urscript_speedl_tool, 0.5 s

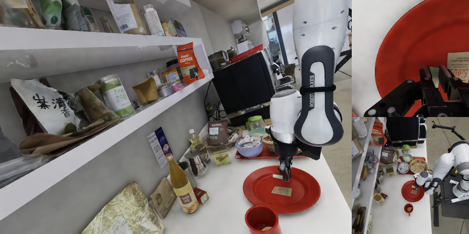R 269 509 595, -12 99 12, -70 0 -71, 18. Camera 548, -8 21 97, 93 36 0

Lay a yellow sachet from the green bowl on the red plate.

speedl(in_tool([0.006, 0.006, 0.015, -0.01, 0.02, -0.01]), a=5)
rq_move(255)
